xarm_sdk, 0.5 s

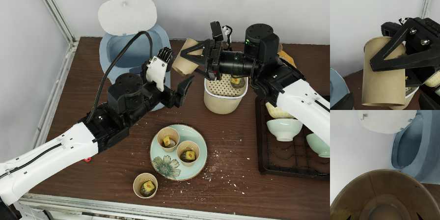R 429 0 322, 25 95 -16, 22 -22 -95, 65. L 390 26 322, 77 -61 -17, -62 -78 -1, 80. Camera -2 7 862, 46 8 -89, 4 -100 -7
right.set_servo_cartesian([428.8, 0.4, 322.1, -99.8, -15.2, -12.1])
right.set_gripper_position(585)
left.set_servo_cartesian([389.7, 25.6, 322.1, -177.5, -80.3, -41.1])
left.set_gripper_position(723)

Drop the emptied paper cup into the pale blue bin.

right.set_gripper_position(565)
left.set_servo_cartesian([409.8, 11.5, 319.2, -177.2, -80.4, -41.4])
left.set_gripper_position(731)
